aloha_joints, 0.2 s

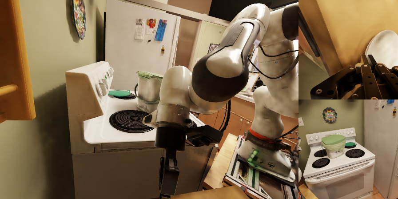R joints 33 25 39 -119 47 154 -11, 162 638 20, -39 52 -76, -43 63 65, 5. Camera 100 811 305, 61 -73 -30, -73 -67 13
[0.570, 0.431, 0.675, -2.085, 0.816, 2.694, -0.190, 0.06]

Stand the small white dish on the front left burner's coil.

[0.566, 0.414, 0.676, -2.088, 0.815, 2.682, -0.183, 0.00]
